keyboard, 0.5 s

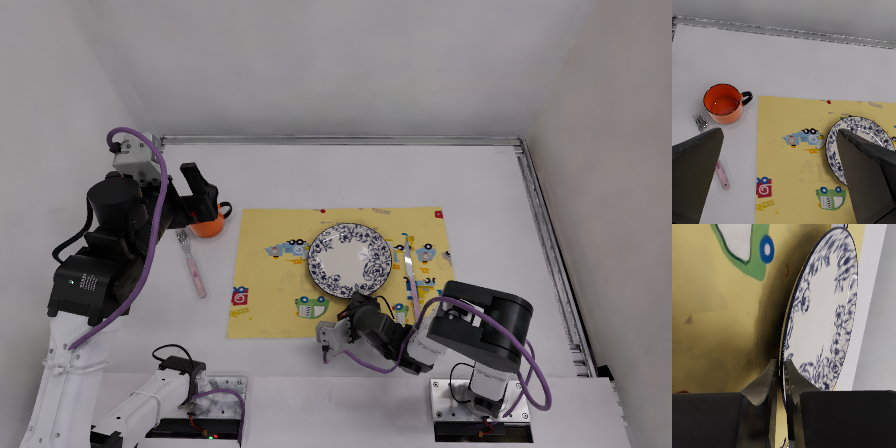R 34 939 362, -54 51 67, -10 -83 55, 5. L -266 570 416, 7 32 95, 99 -17 -2, 91. Camera 965, -1 85 52, 100 1 0

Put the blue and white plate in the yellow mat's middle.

R> x5
